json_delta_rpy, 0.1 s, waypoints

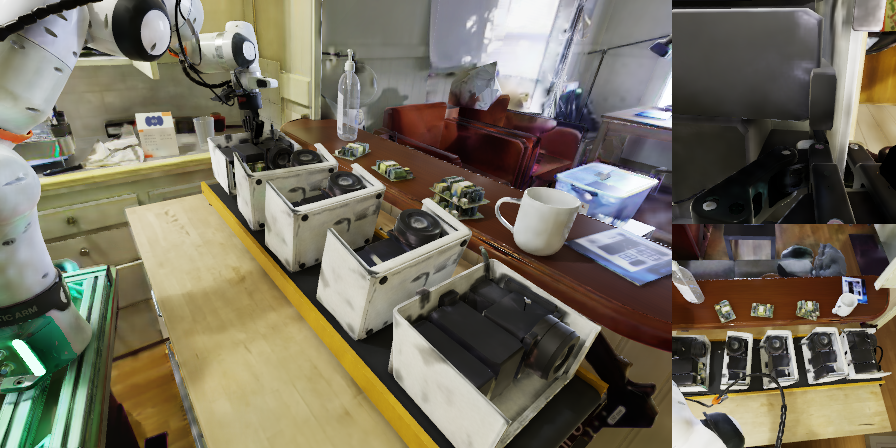R 472 535 142, 3 -15 -99, -23 96 -15, 8. Camera 313 -607 496, 32 81 -49, 94 -35 3

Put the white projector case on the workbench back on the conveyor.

{"arm": {"position": {"x": -0.1, "y": 0.0, "z": -21.3}, "rotation": {"roll": -0.2, "pitch": -0.3, "yaw": 0.3}, "grip": 0.01}}
